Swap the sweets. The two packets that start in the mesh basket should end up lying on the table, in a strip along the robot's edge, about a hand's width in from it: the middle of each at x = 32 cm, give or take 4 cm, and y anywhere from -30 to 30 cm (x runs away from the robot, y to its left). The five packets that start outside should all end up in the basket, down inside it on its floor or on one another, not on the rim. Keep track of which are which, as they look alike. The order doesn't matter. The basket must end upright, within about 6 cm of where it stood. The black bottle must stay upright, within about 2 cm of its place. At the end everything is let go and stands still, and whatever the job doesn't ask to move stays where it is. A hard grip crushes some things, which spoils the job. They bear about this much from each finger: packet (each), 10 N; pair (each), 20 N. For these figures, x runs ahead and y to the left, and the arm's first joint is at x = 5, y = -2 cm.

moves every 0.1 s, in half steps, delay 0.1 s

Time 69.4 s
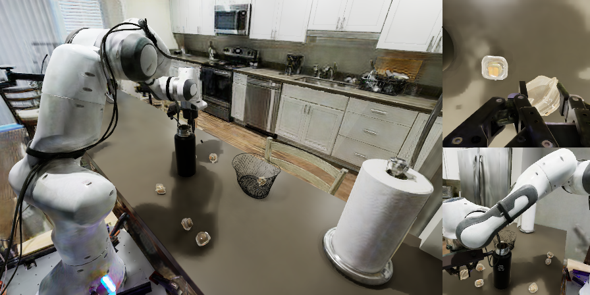C529 R468624498504600501489500599036e436514391

R490494497497496510500
R489498498497496510500
R489498500499496509500
R489498500499496509500
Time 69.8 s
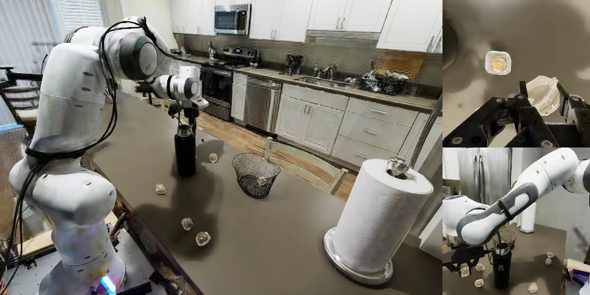C529 R469623498503600501489500599036e436513390

R492496501498496507500
R496496501
R499496503
hold
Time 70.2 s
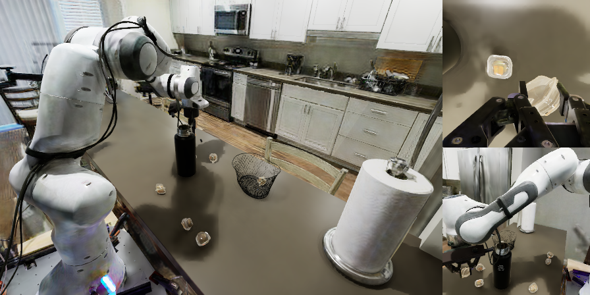C529 R468623497500600500487500599036e436513390

hold
R499504503
R499504503
R501504502
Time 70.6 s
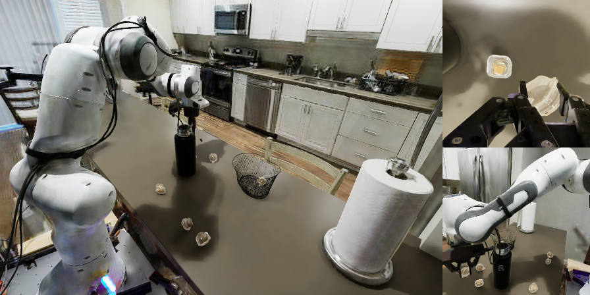C529 R468622497500600500487500599036e436513390

R501504502
R501504502
R501504502
R501502504
hold
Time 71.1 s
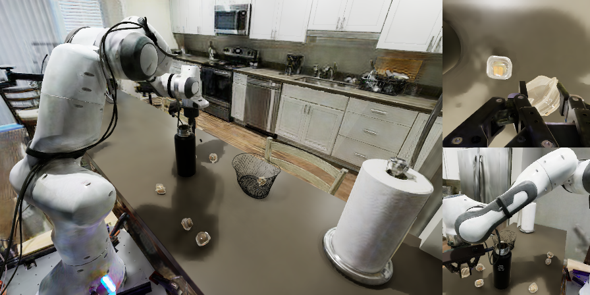C529 R468623497500600499487500599036e436513390

hold
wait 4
R518488496500504500500
R536474494
R572458477499518498500
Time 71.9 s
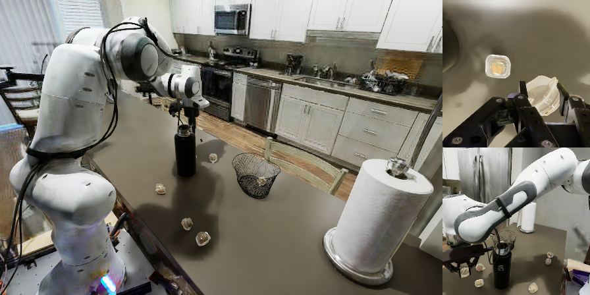C529 R468622498500600500487500599036e437513390

R600446459497528499500
R623442434496544499500
R631442414496554499500
R630448399495562498500
